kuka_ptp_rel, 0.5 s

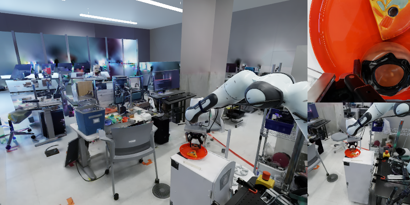R joints 13 35 -21 -100 14 130 45, 652 -67 28, -4 -1 -100, 86 51 -4, 60. Camera -1 772 626, 77 -57 -27, -60 -80 0

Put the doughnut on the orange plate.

PTP_REL {A1 -0.10, A2 0.50, A3 0.12, A4 0.25, A5 -0.07, A6 -0.02, A7 -0.14}
GRIP(20.5)
